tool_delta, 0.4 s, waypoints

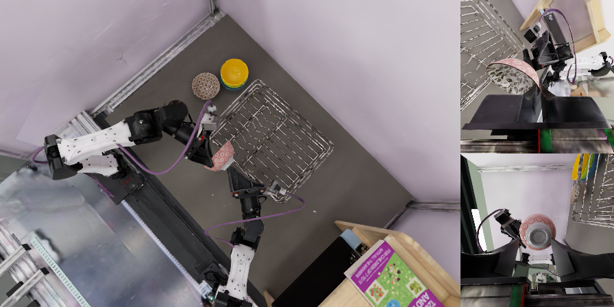R 10 936 97, -16 -11 98, -7 99 10, 75. L -53 897 116, 82 30 -48, -15 -70 -70, 6. Camera 1199, 0 99 16, 100 0 0

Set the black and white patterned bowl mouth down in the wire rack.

R497508509499501502499 L499500499500500500494
